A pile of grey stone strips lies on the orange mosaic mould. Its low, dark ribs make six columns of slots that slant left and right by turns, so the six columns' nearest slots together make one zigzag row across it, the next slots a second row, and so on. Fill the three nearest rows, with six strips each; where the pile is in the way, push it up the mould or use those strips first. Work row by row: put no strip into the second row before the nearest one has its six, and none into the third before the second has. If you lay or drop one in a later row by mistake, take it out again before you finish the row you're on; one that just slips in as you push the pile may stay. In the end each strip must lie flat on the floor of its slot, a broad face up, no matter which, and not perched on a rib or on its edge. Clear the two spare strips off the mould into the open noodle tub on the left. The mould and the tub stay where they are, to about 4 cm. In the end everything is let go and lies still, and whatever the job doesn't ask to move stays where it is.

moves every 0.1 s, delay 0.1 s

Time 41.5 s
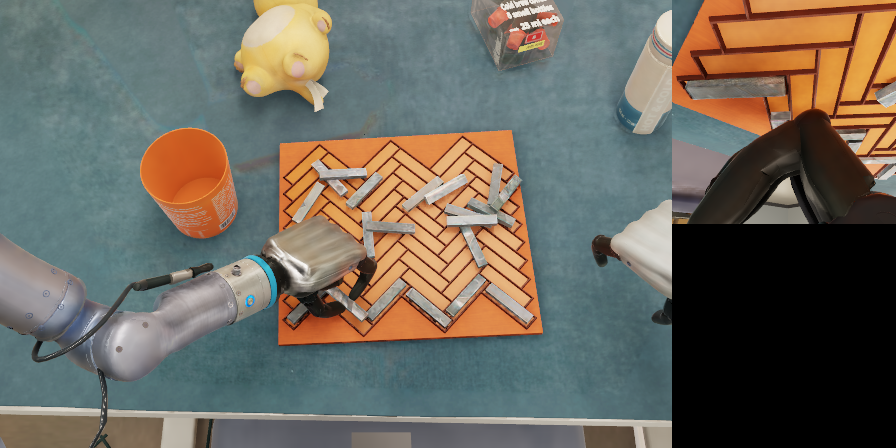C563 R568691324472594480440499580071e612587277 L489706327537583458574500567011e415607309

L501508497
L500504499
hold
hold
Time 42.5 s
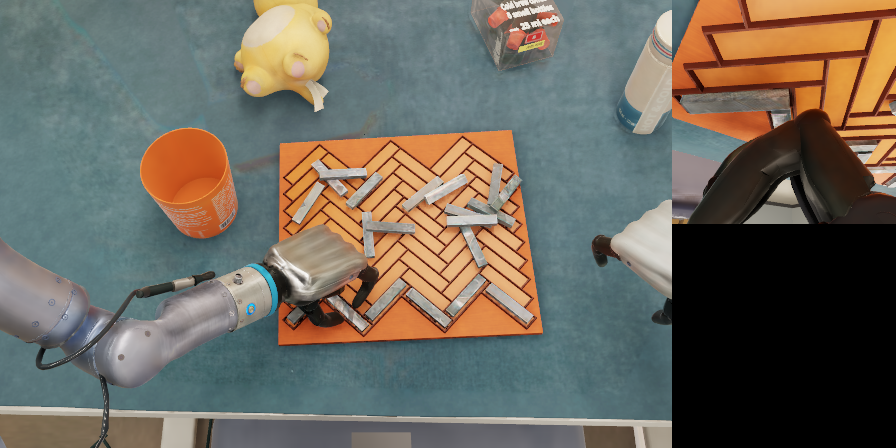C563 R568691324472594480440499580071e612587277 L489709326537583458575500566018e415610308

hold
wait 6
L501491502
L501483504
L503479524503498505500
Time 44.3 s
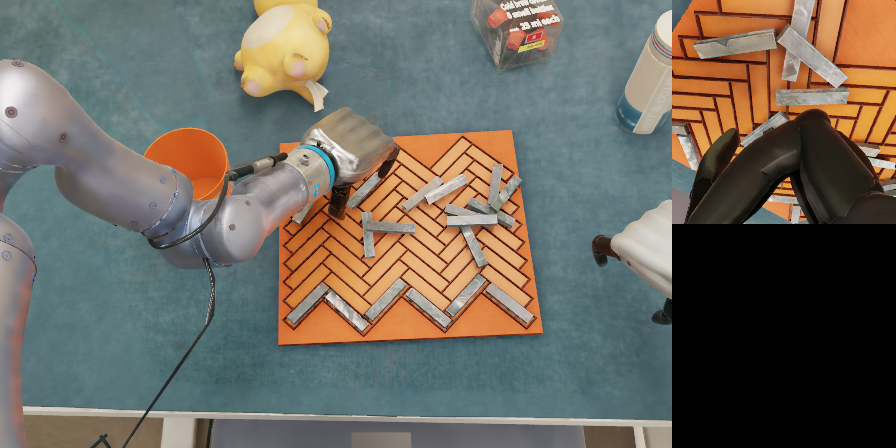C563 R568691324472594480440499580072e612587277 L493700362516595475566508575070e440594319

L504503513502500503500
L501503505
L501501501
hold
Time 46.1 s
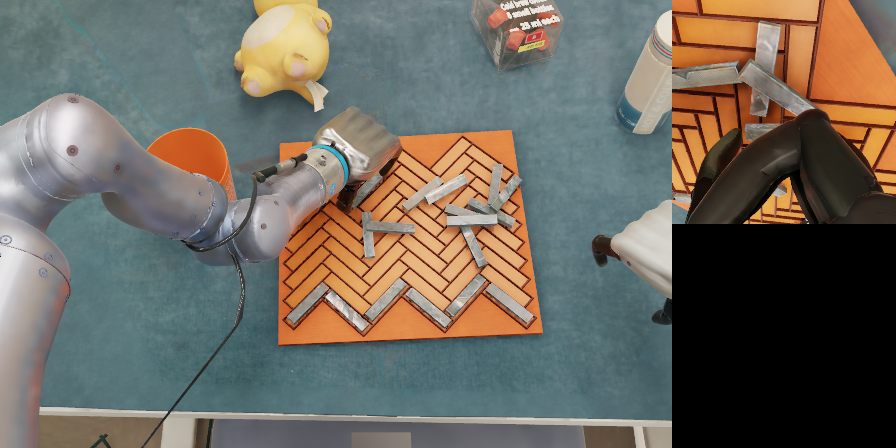C563 R568691324472594480440499580072e612587277 L494708367513597478564509576066e445602317

L500500500500500500479
L500500500500500500487
L500500500500500500487
L500500500500500500487
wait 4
L499491498
L498482497
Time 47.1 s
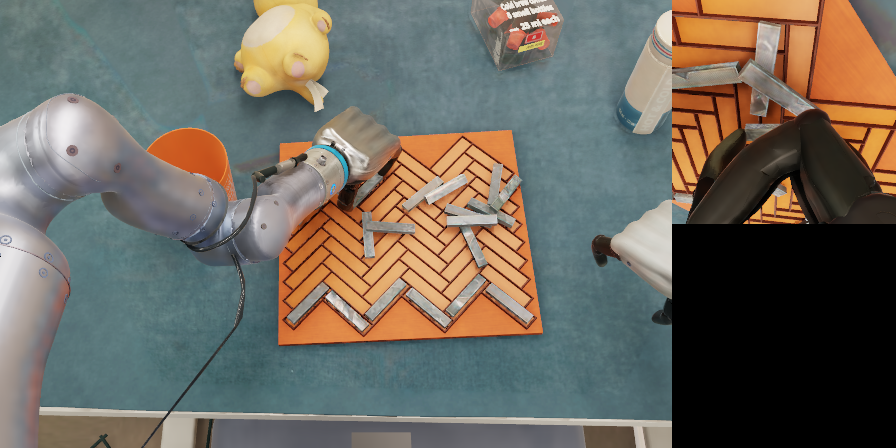C563 R568691324472594480440499580072e612587277 L494708367513597478564509576060e445602317

L490479482501501499490
L482480466502502498490
L477491456502502498490
L476497458502501498490
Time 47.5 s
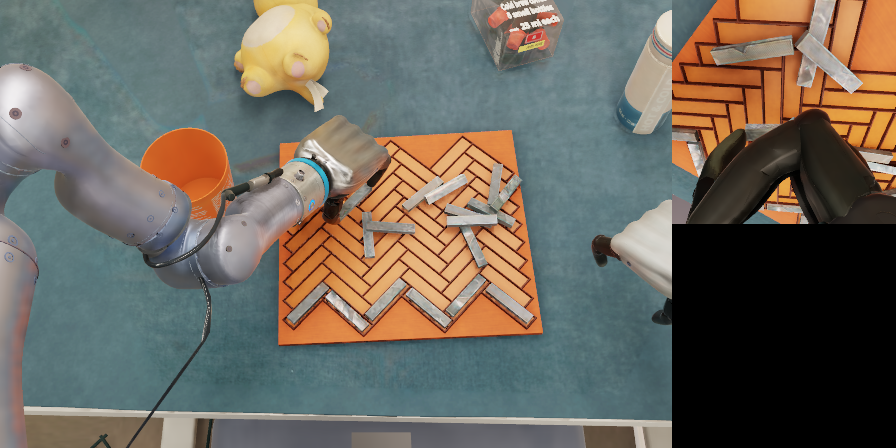C563 R568691324472594480440499580072e612587277 L490700357515597479566506575060e438596318

L477503460501501498490
L479505465502501498490
L483509471
L486512474501501499490
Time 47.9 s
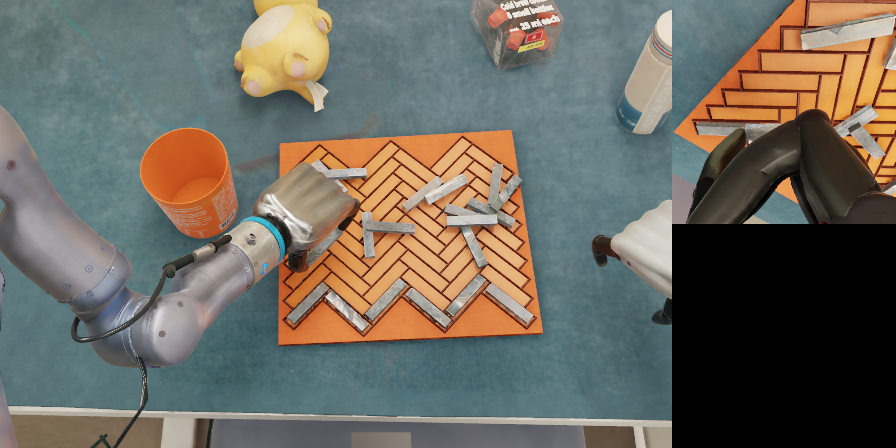C563 R568691324472594480440499580072e612587277 L481701342518597481568502574060e428600316

L490512481
L492514485
L496511492
L497509496
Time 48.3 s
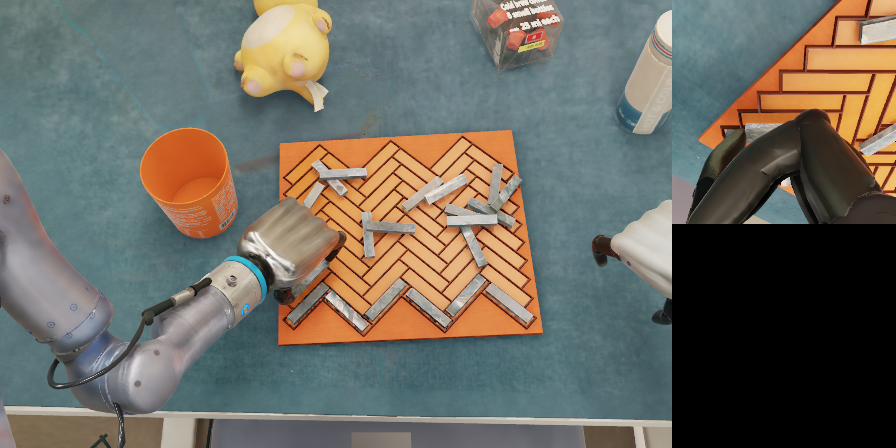C563 R568691324472594480440499580072e612587277 L477705335519597482568500573060e425607313

L499504500
hold
hold
hold
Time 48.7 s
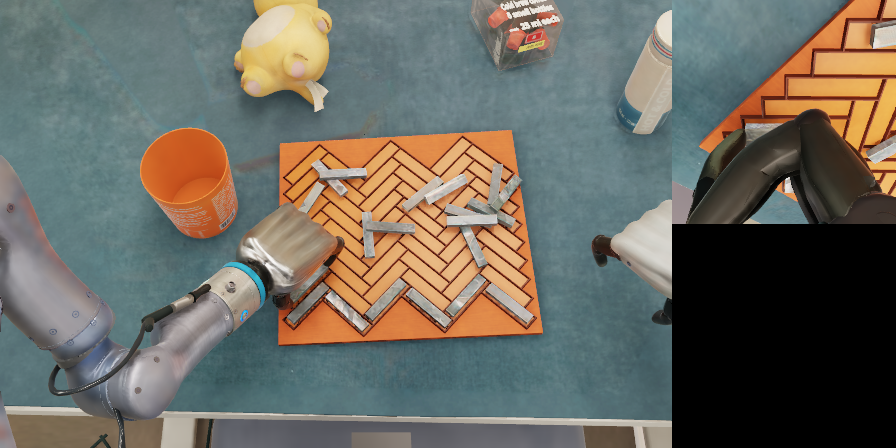C563 R568691324472594480440499580072e612587277 L476707335519597482568500573060e424609313

L499501500500501500521
L500501500500501500521
L499500500500500500511
L499500500500500500505
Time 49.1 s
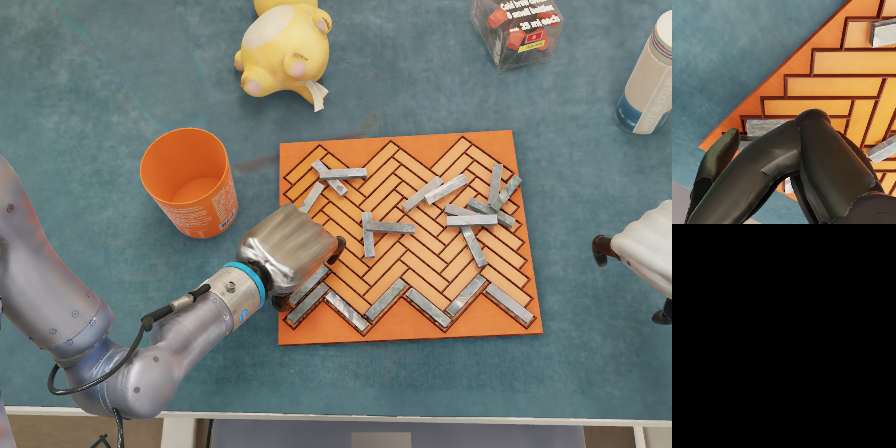C563 R568691324472594480440499580072e612587277 L477707335519597482569500573070e424609313

hold
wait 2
L502492501
L504483503
L520480517502503502500
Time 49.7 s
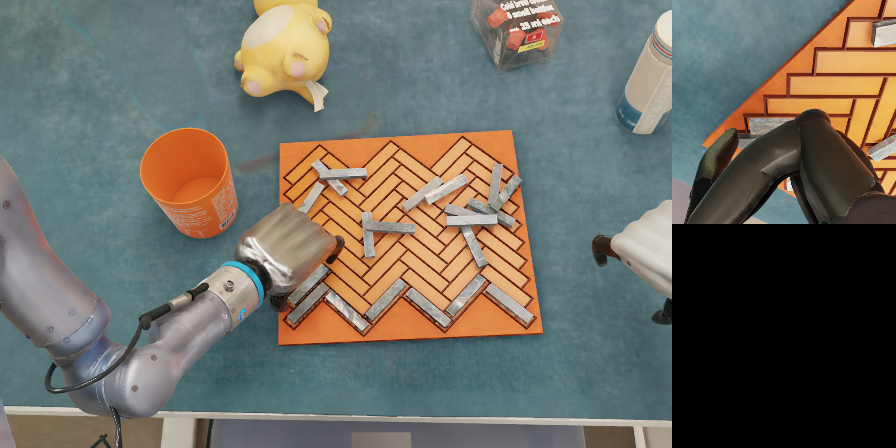C563 R568691324472594480440499580072e612587277 L476705335519597482569501573071e425607313

L532482528503506503500
L544486535504508503500
L546490539504508505500
L550493539503509505500
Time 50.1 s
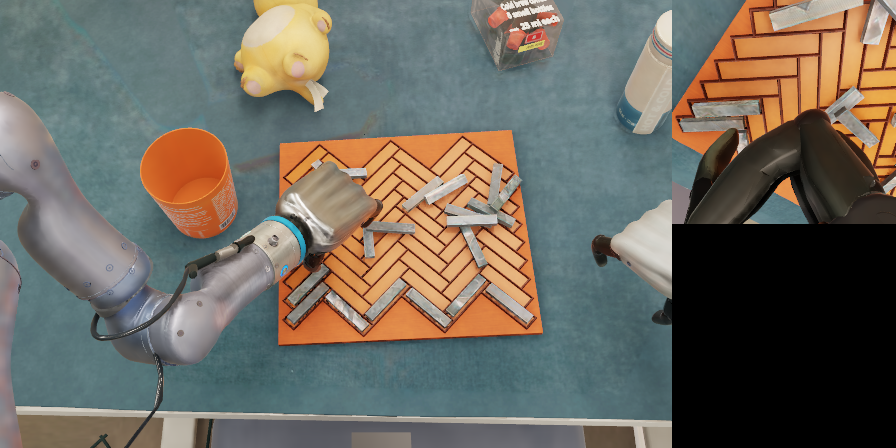C563 R568691324472594480440499580072e612587277 L489699346512598485574502567071e435599317

L551495539503509505500
L546498535503508505500
L543500531503507504500
L533502524502506503500
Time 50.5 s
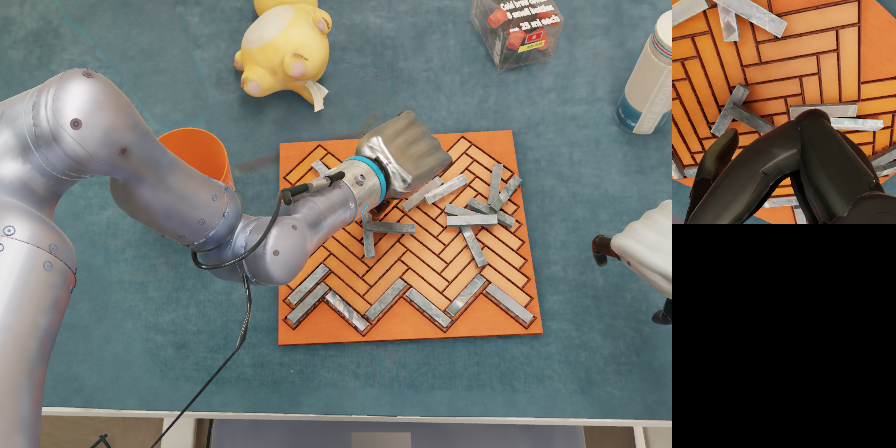C563 R568691324472594480440499580072e612587277 L506698360504599488580504559071e449596318

L527503519502505503500
L518504512501503502500
L513504506500502501500
L506503502
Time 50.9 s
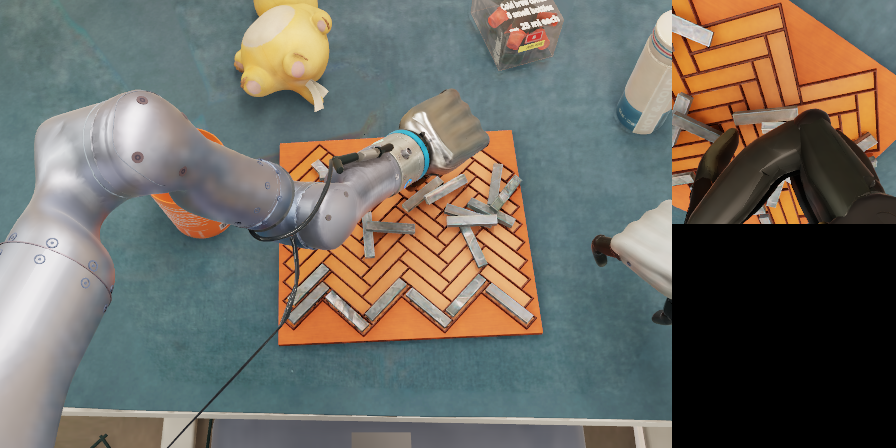C563 R568691324472594480440499580072e612587277 L517699368499600491584505554071e458599316

L504500500
L503500499
L502500499
L502500499
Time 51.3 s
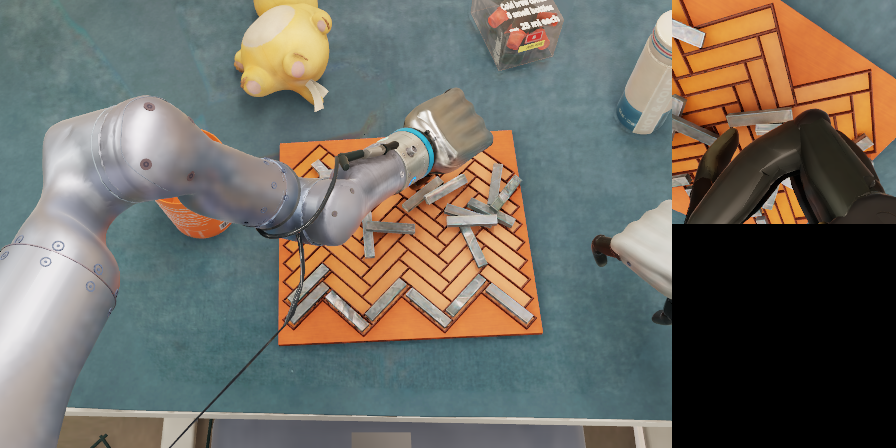C563 R568691324472594480440499580072e612587277 L518700369499600491584506554071e459600316

L502500499
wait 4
L502503496505501503500
L505506493510501507500
L506512490509501507500
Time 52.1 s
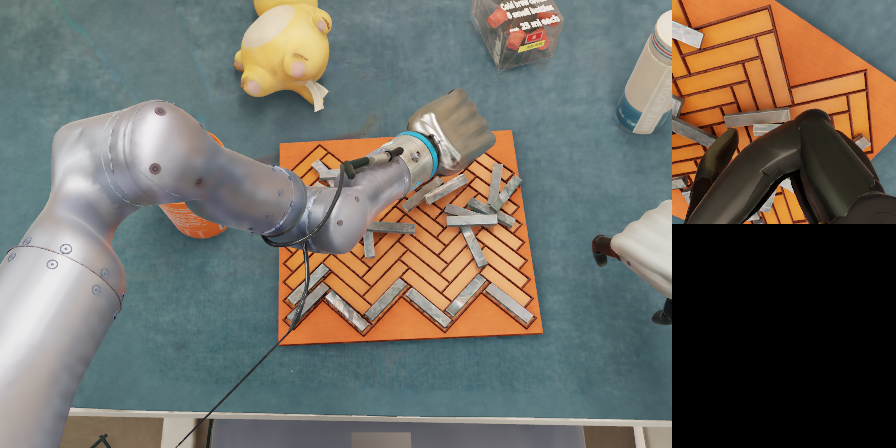C563 R568691324472594480440499580072e612587277 L519700368496600496584506554071e461601315

L505514493507501505500
L501513497505500503500
L500511498503500502500
L499508500
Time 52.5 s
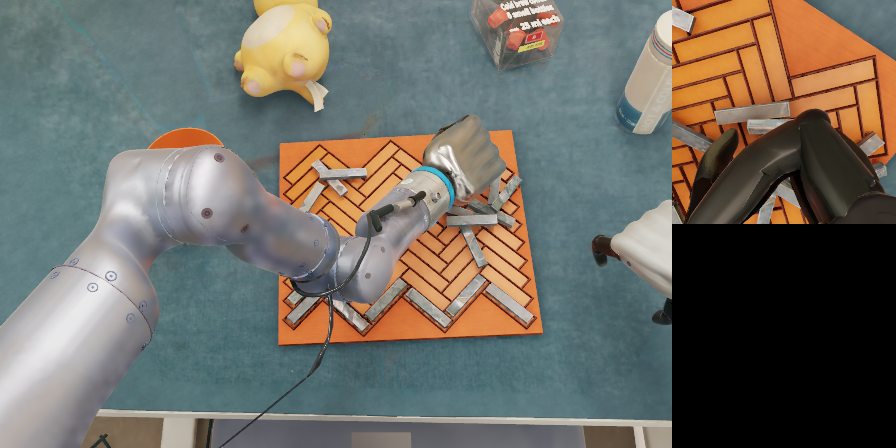C563 R568691324472594480440499580072e612587277 L521705365490599505584506553071e468606311

L498506501
L498503501500500500490
L498502500500500500489
hold
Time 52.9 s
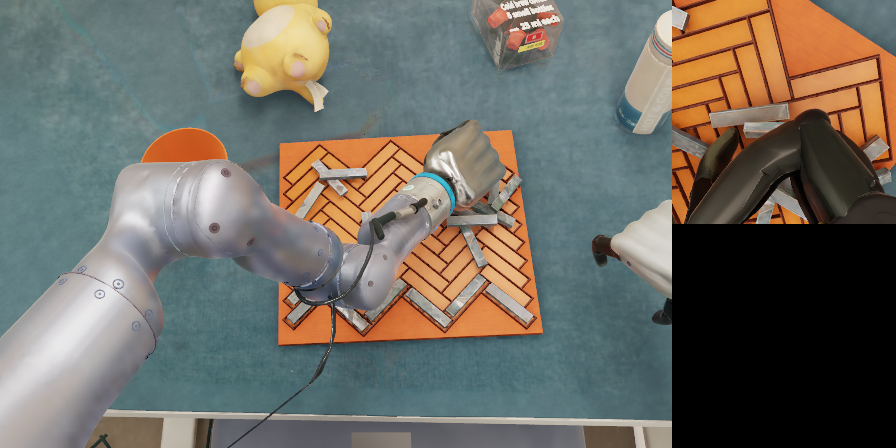C563 R568691324472594480440499580072e612587277 L521707365490599506584506553068e468609310

hold
hold
hold
L499500501500500500479
L500500500500500500479
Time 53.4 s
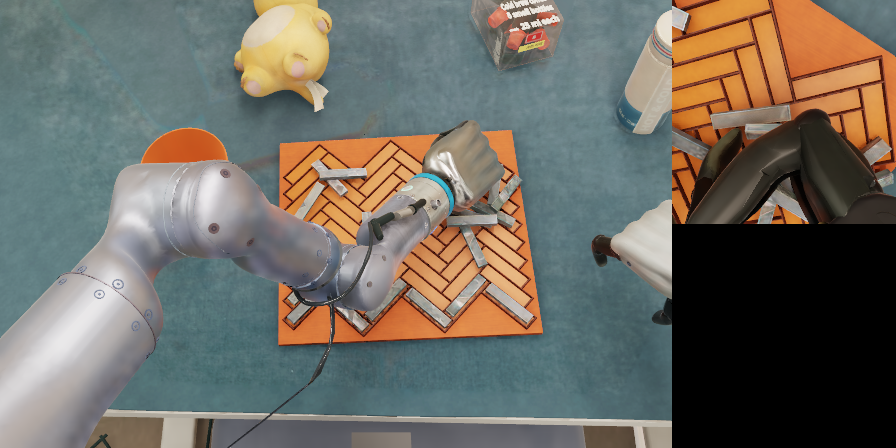C563 R568691324472594480440499580072e612587277 L521707365490599506584506554063e468609310

L500500500500500500487
L500500500500500500487
L500500500500500500487
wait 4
L499490498499500499490
L498481497498499499490
L491478486493496492490
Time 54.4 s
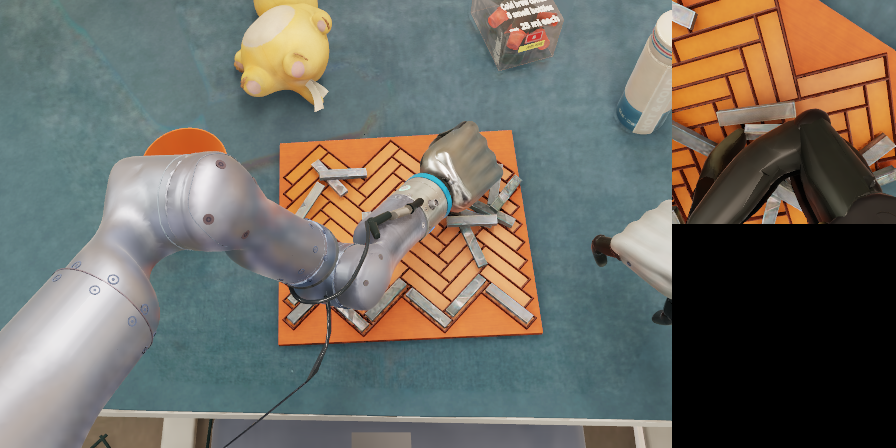C563 R568691324472594480440499580072e612587277 L520705365490599505584506554060e466606311

L484481473488493486490
L475490464484491483490
L473494461482490481490
L473501463483491483490
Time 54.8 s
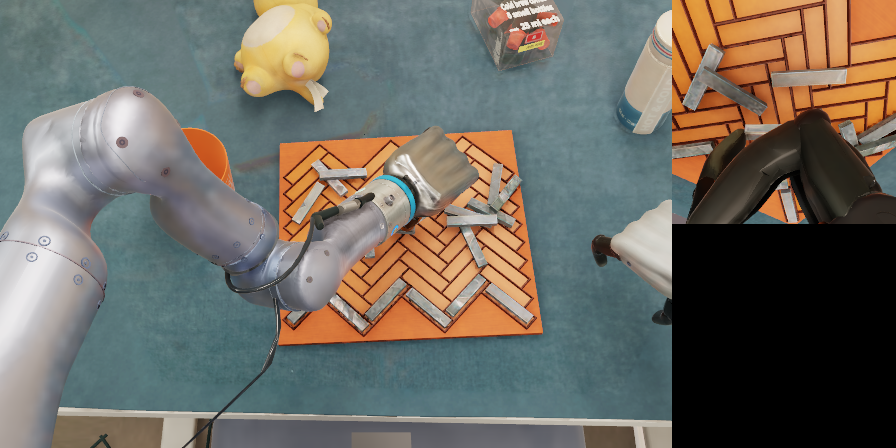C563 R568691324472594480440499580072e612587277 L513699353511598485579501561060e453599317

L476505468485492484490
L480508472487493487490
L482511476489494489490
L488512483492496492490
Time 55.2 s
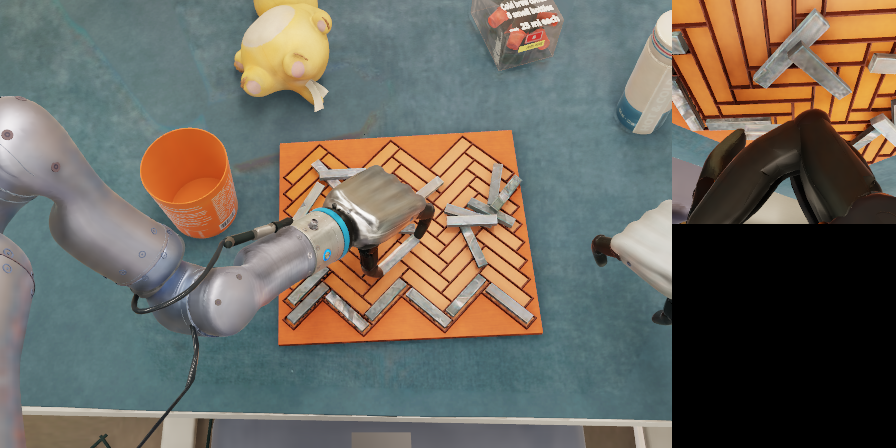C563 R568691324472594480440499580072e612587277 L503702340533588466571500570060e434603317

L490513488495497495490
L496511493497498497490
L498510495
L500505498
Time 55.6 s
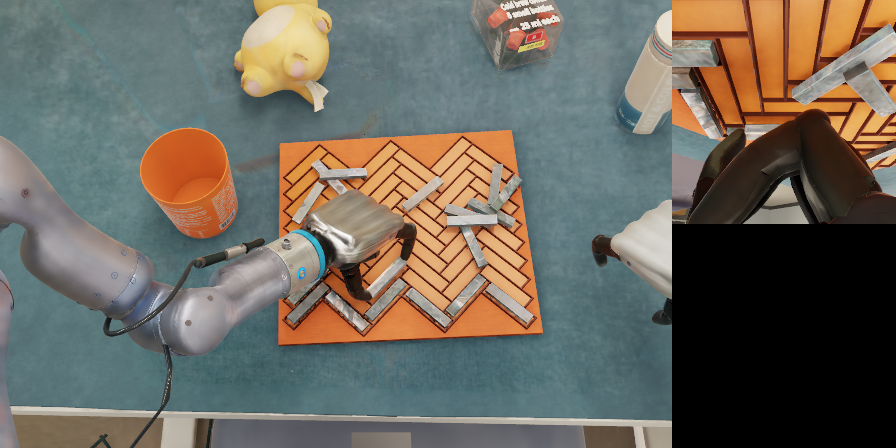C563 R568691324472594480440499580072e612587277 L500706336540583462568500573060e428608314

hold
hold
hold
L500500500500500500521
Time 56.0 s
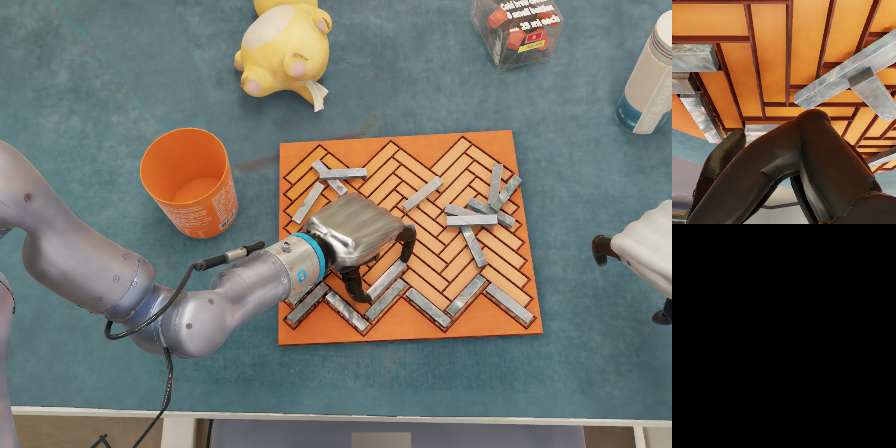C563 R568691324472594480440499580072e612587277 L500707336541583462568500573060e428609313

L500500500500500500521
L500500500500500500511
hold
hold
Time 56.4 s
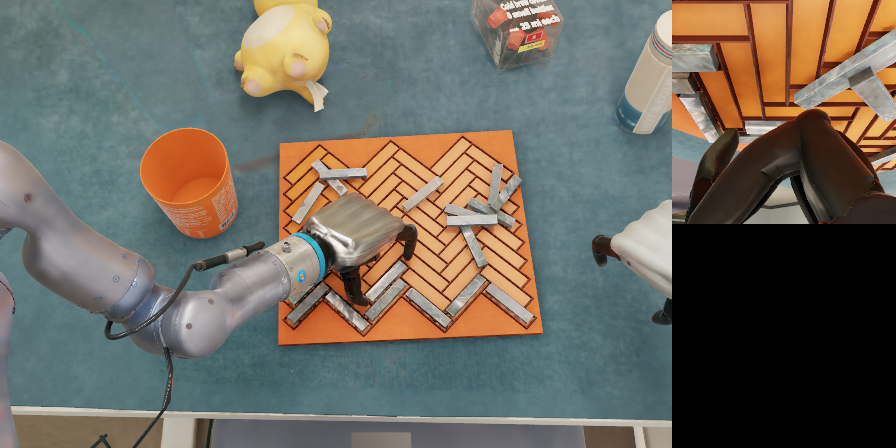C563 R568691324472594480440499580072e612587277 L500707336541583462568500573071e427609314

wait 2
L500491502
L499482504500498500500
L496478521501489502460
L492480534501481504460
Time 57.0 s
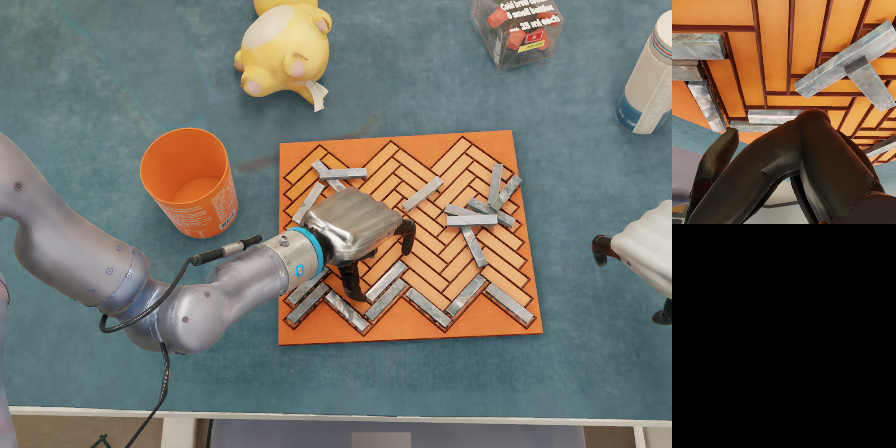C563 R568691324472594480440499580072e612587277 L499703337541583463566501575061e428605315

L491484543501475505470
L490488546500472506488
L491493547500471506500
L492495548501471506500
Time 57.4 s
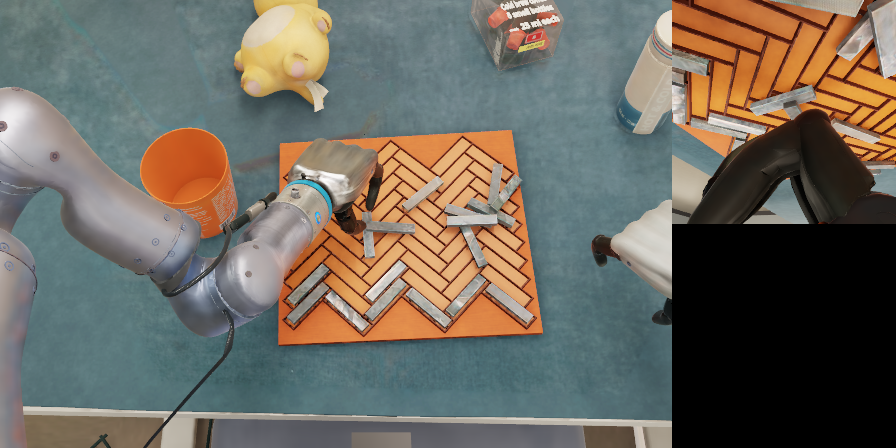C563 R568691324472594480440499580072e612587277 L494698355544587480533505594020e438601317

L493499539501476505500
L495500532500480504500
L496503522500486503500
L500503514501491501500
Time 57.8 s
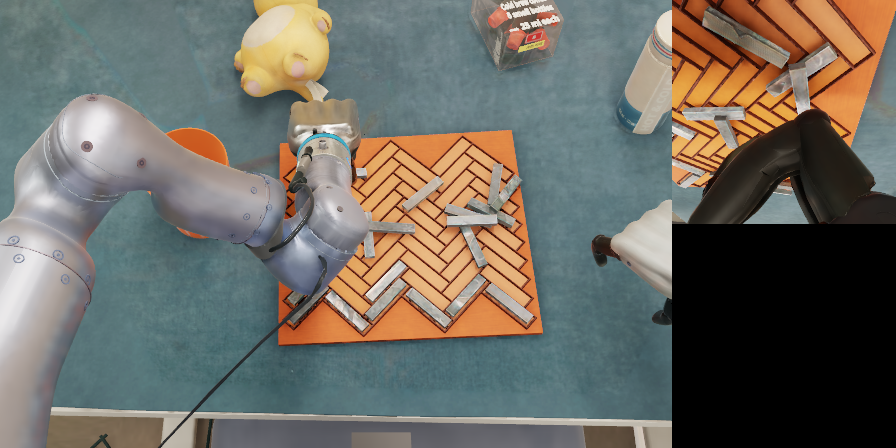C563 R568691324472594480440499580072e612587277 L491698371541591495501506600020e451602317

L501503505500496500500
L502500501
hold
hold
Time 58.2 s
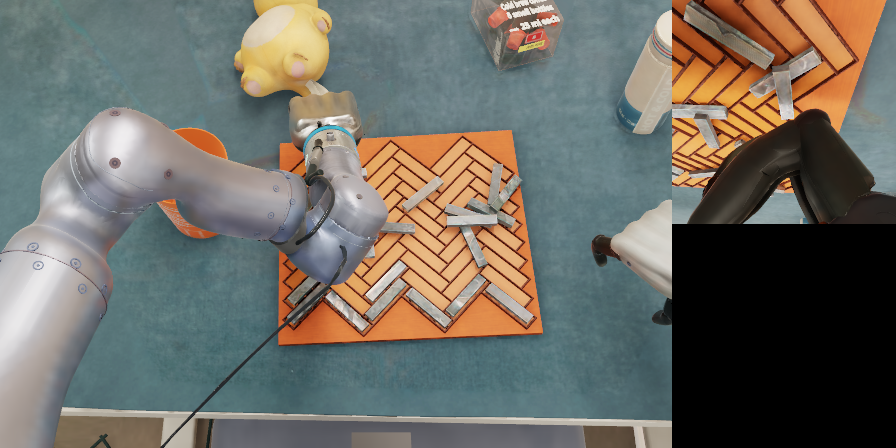C563 R568691324472594480440499580072e612587277 L491699373541591497495505600020e455605315

L501506500
L501513500
L501518499
L500517499
L500514499
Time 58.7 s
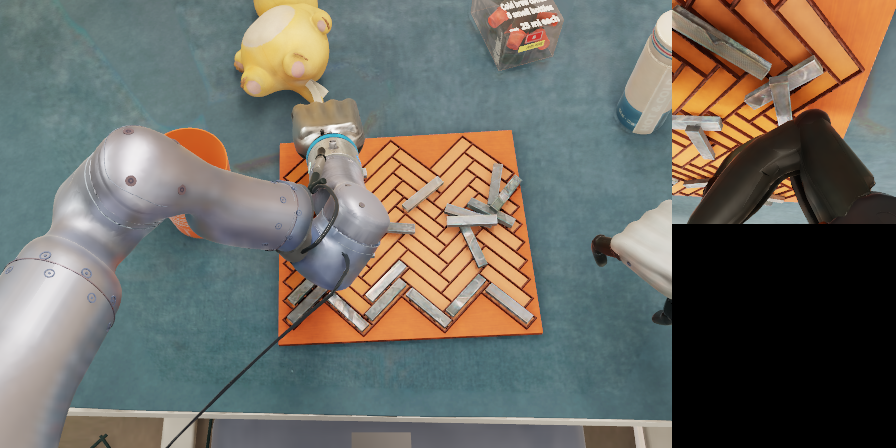C563 R568691324472594480440499580072e612587277 L491704373541591497495505600020e456608314

L499512499
L499509500
L500507500
L500503500
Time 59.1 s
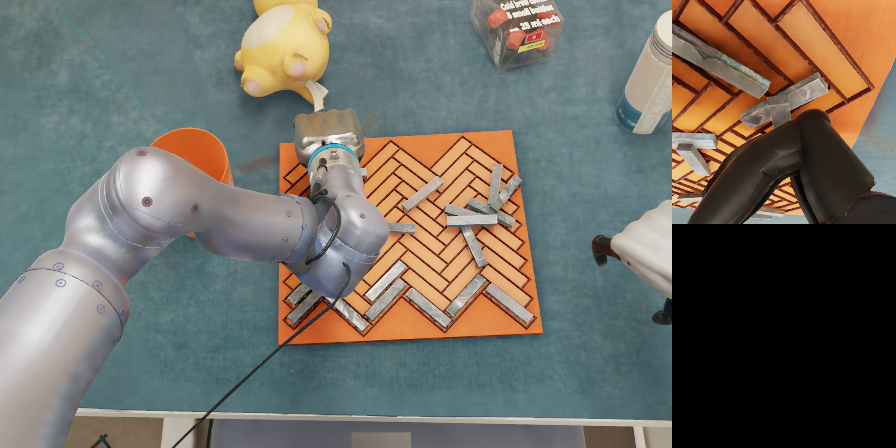C563 R568691324472594480440499580073e612587277 L491708373541591497495505600020e457612312

hold
hold
hold
hold
L499500500500500501481
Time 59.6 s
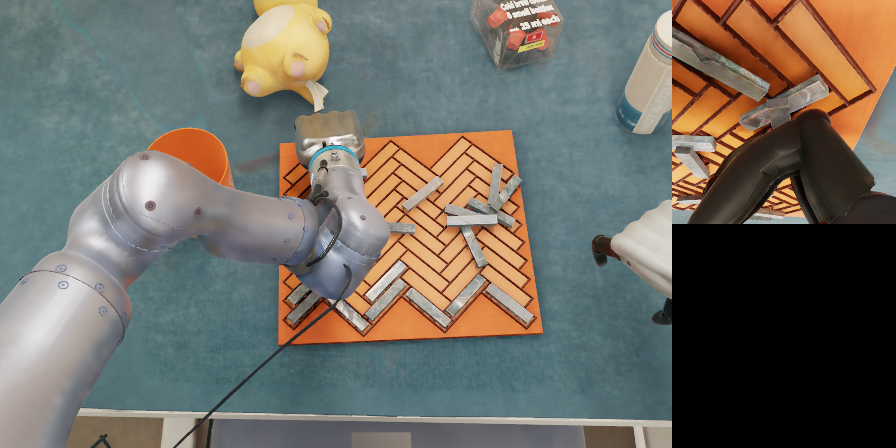C563 R568691324472594480440499580073e612587277 L491709373541591497495505600020e457612312

L499500500500500501481
L500500500500500500493
L501500500500500500493
L501500500500500500493
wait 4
L500491498500501500493
L501483497500502499493
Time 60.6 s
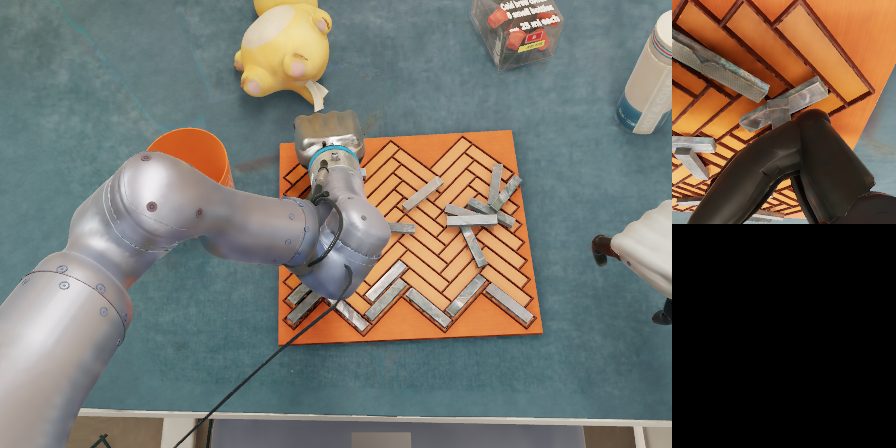C563 R568691324472594480440499580073e612587277 L491709373541591497495506600011e456611313

L500480485500510497493
L500482472500518496493
L496490459499523497493
L497494454500527496493
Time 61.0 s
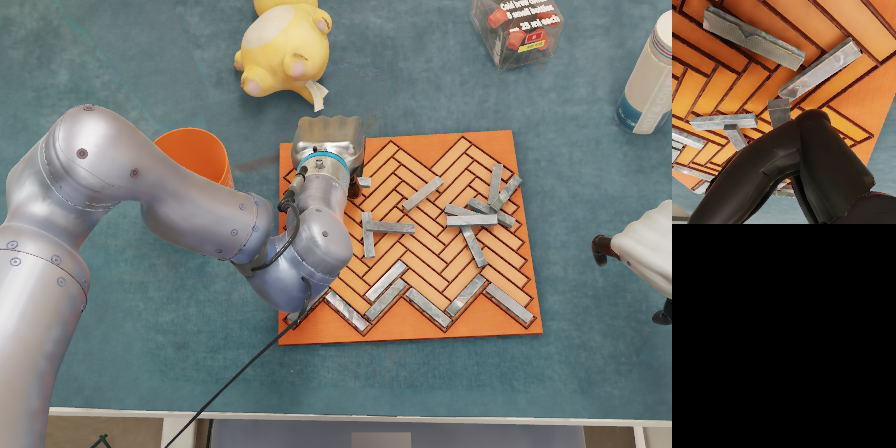C563 R568691324472594480440499580073e612587277 L492702364544589489514506599011e447604316

L497500452499527495493
L496503453499526495493
L496505458499524495493
L496508461499521496493
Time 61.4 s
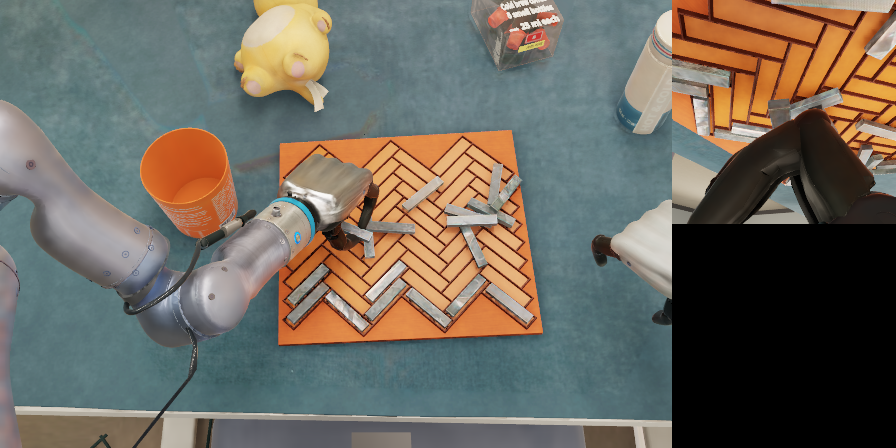C563 R568691324472594480440499580073e612587277 L492701345543585471551503586011e430602316

L496510468500518497493
L497511472500515498493
L497512481500511499493
L498512486499508499493
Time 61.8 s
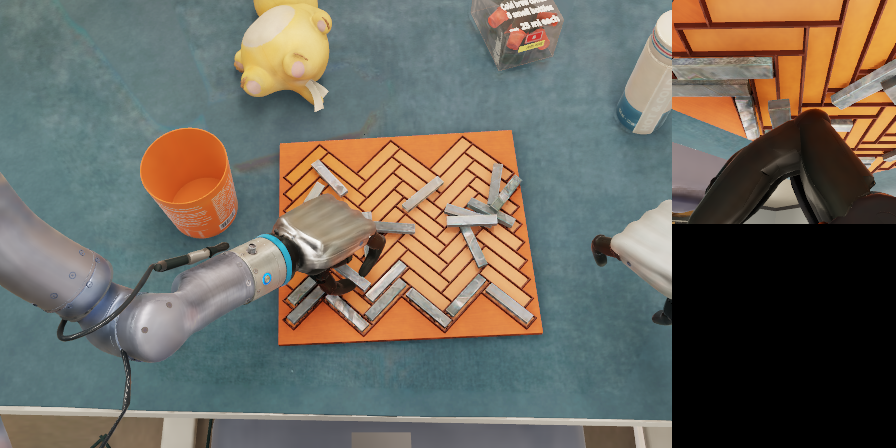C563 R568691324472594480440499580073e612587277 L492704333539583461571500570011e421605313

L498511492500504499493
L498509496
L499505498
hold
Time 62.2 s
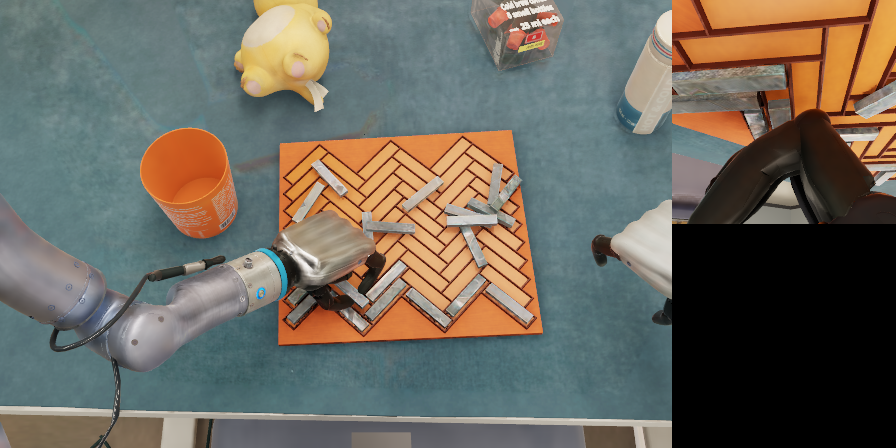C563 R568691324472594480440499580073e612587277 L491708330537583458575500566011e420608311

hold
hold
hold
L500500499
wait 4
L500500500500499500519
L500500500500499500519
L501499500500500500510
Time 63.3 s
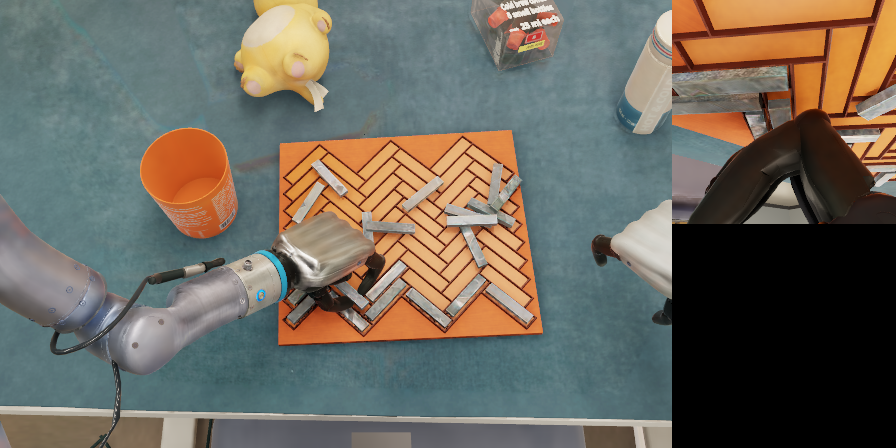C563 R568691324472594480440499580073e612587277 L491708330537583459574500567011e420608311

hold
hold
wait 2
L500490502500499500500
L500481503500498500500
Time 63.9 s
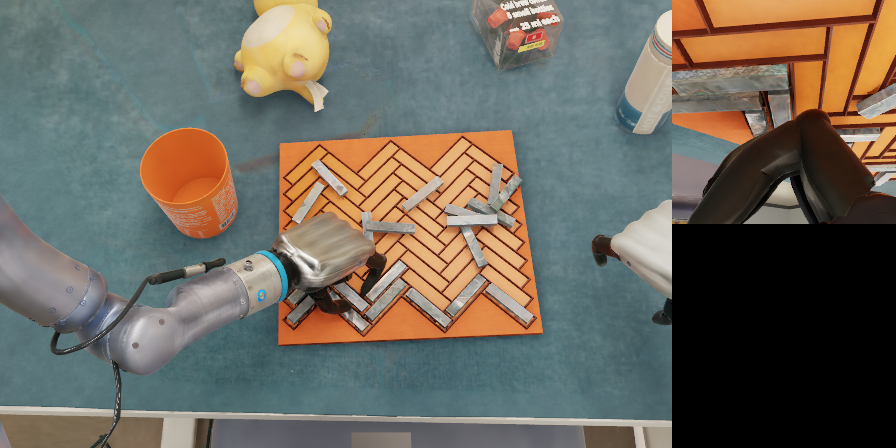C563 R568691324472594480440499580073e612587277 L491708329537583459574500567020e420607311

L501477517499488500500
L502479527498480500500
L505484535497474499500
L505490539497471499500
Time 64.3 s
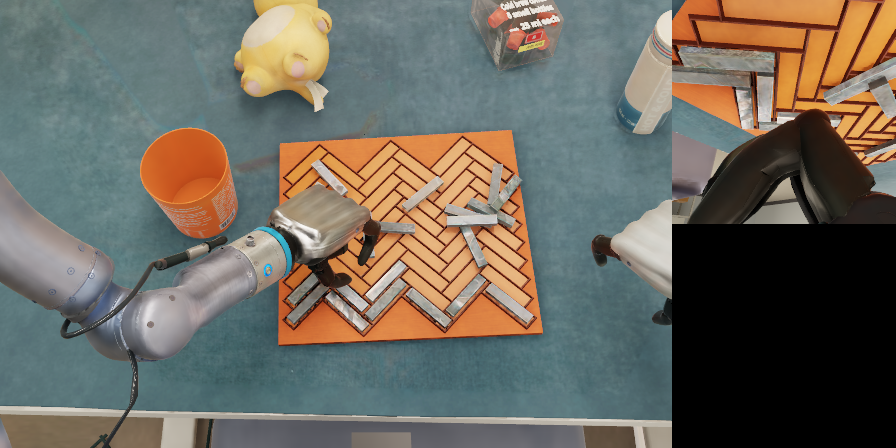C563 R568691324472594480440499580073e612587277 L491701335543583464563502578020e421602313

L506495536497473499500
L506499534497475499500
L504503523498482499500
L503504513499489499500
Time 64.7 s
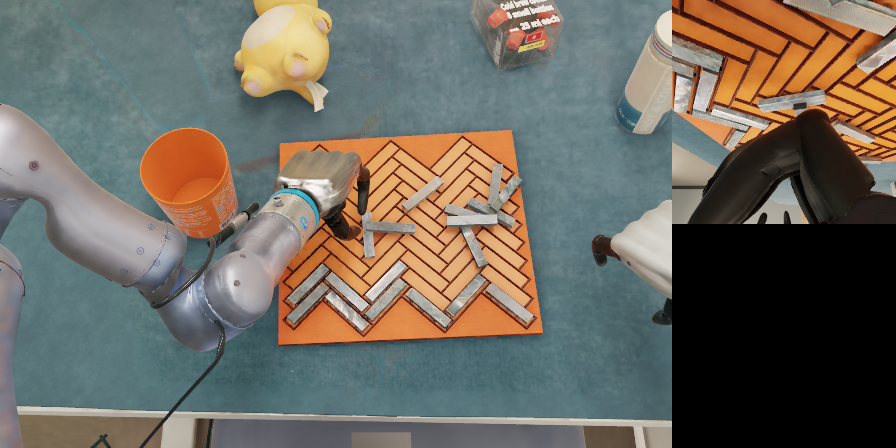C563 R568691324472594480440499580073e612587277 L493699352555581481525506597020e433603316

L501504505499495500500
L501501502
hold
hold
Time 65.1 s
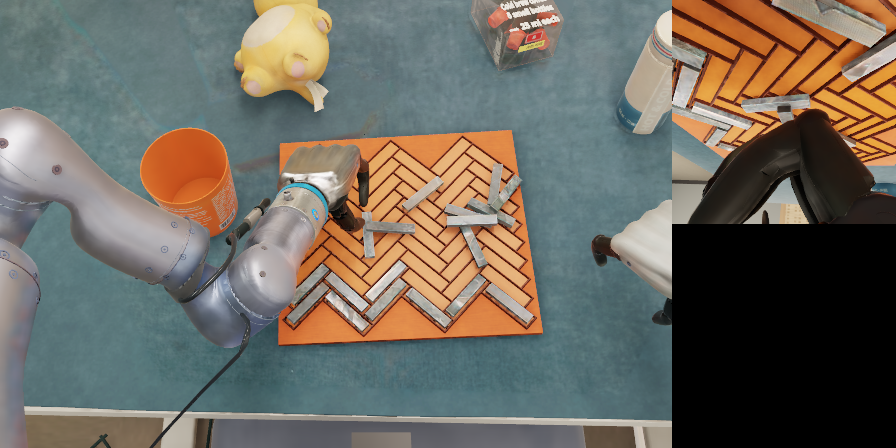C563 R568691324472594480440499580073e612587277 L494700354557581484518507598020e437605316

hold
L507502499501501504500
L513505499502501509500
L518508498502501509500
L516511498501500508500
L511512498501500506500
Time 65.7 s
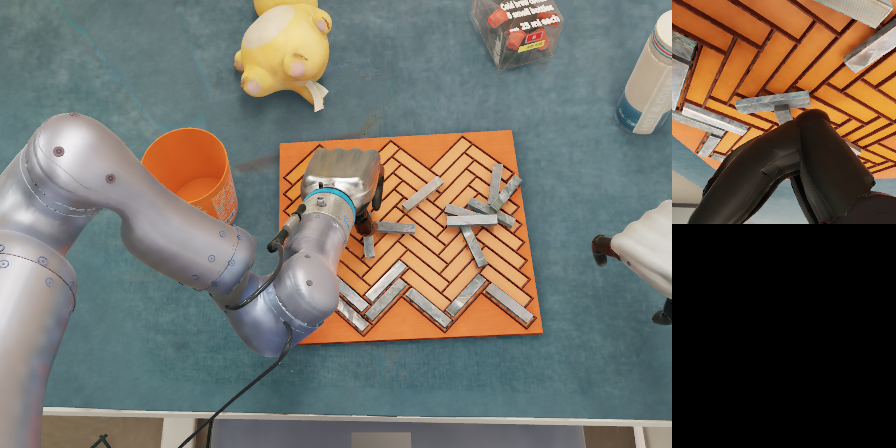C563 R568691324472594480440499580073e612587277 L497702354548586485519506598020e445606316

L509512499501500504500
L504511499
L503509499
L501507500
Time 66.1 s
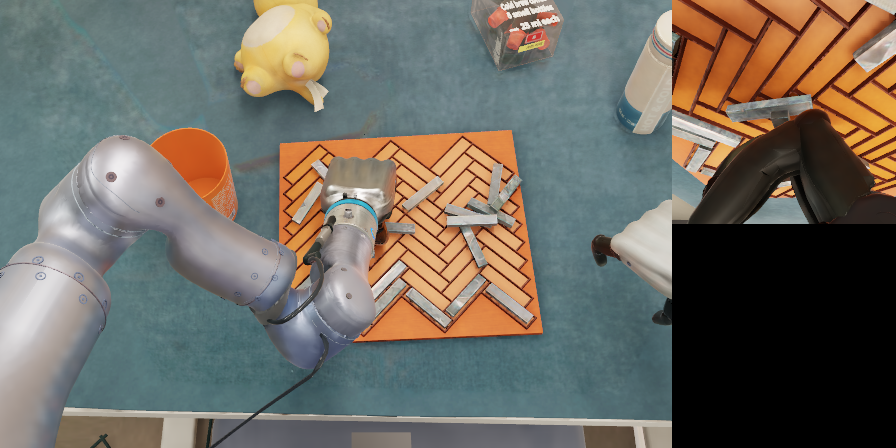C563 R568691324472594480440499580073e612587277 L501707353542590487518506598020e452611314

L500506500
L499504500500500501492
L499502499500500501492
hold
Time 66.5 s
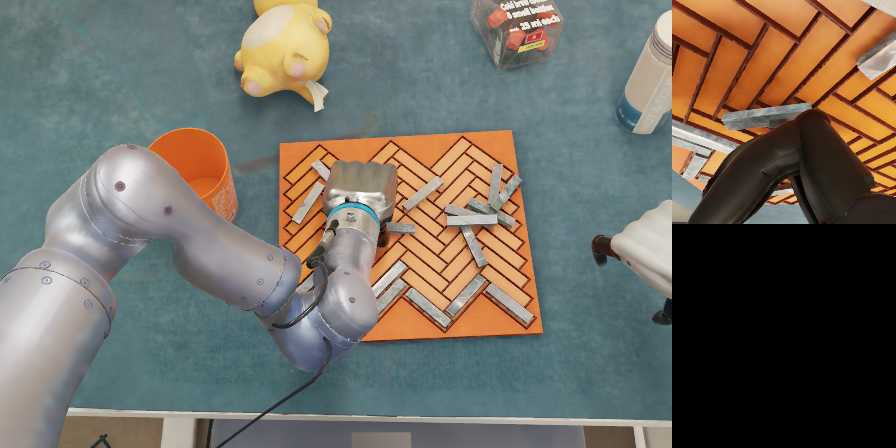C563 R568691324472594480440499580073e612587277 L501709353542590487518506598019e453612313

hold
hold
hold
L500500500500501500485
L500500500500501500485
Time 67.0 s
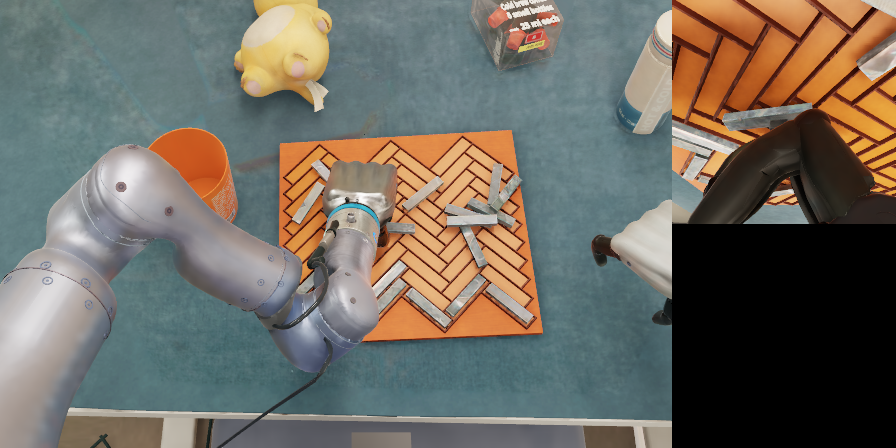C563 R568691324472594480440499580073e612587277 L501709353541590487518506598014e453612313

L500500501500500499493
L500500501500500499493
L499500500500500500493
hold
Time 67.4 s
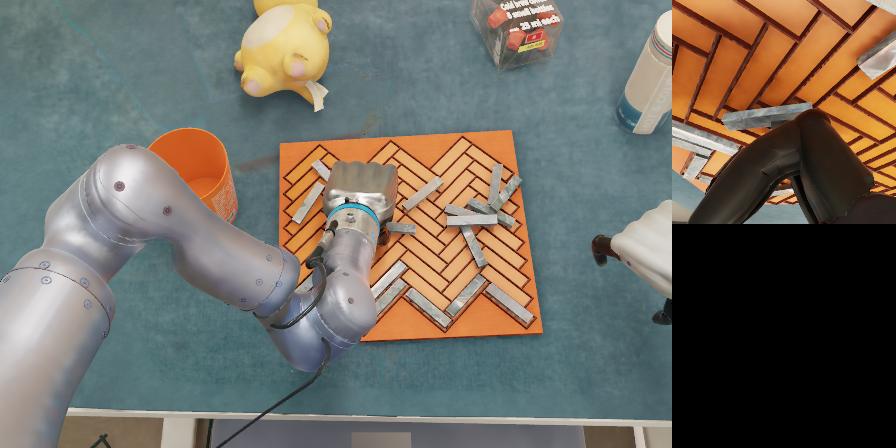C563 R568691324472594480440499580073e612587277 L501709353542590486519506598011e453612313

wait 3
L501492500
L502483499500501500493
L506480494500509498493
L510482487500516496493
L511489480499521495493
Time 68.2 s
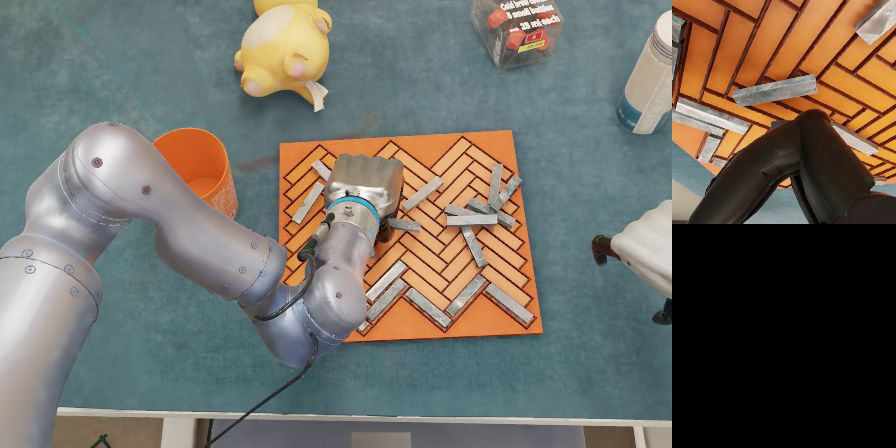C563 R568691324472594480440499580073e612587277 L503703351542589483527506596011e450607315

L512494477499525495493
L511501475499526495493
L511506475499526495493
L509511478499523496493
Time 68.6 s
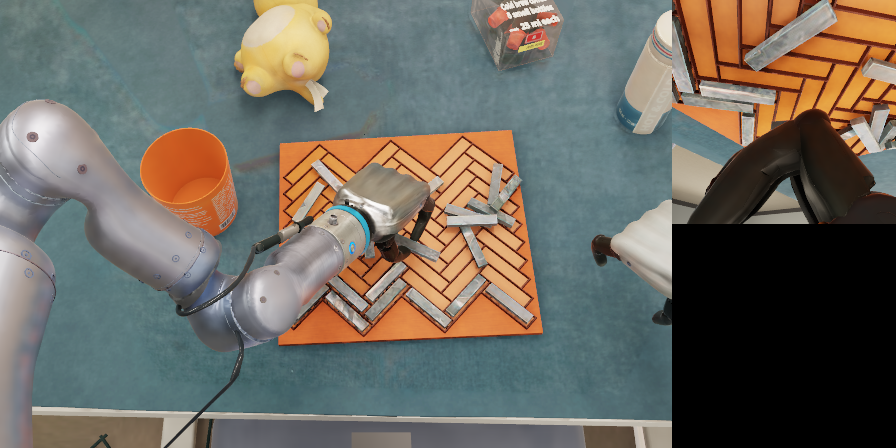C563 R568691324472594480440499580073e612587277 L508701341540585467560503580011e439604317

L507514483499520497493
L505515489500514498493
L503515492500509499493
L502511495499504499493
